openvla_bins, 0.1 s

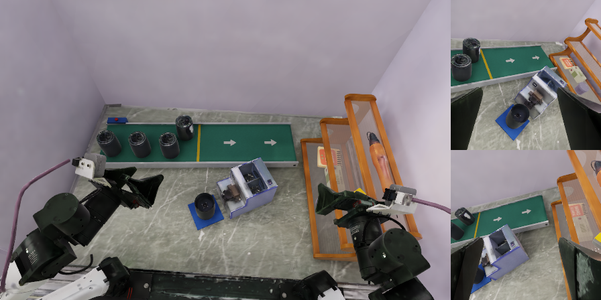R 272 94 639, 4 -80 60, 96 21 21, 89. L -198 56 663, 45 -72 52, 84 15 -51, 89. Camera 985, 2 -54 -84

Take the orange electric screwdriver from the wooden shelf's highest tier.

130 124 128 122 134 125 255 133 132 137 127 126 133 254
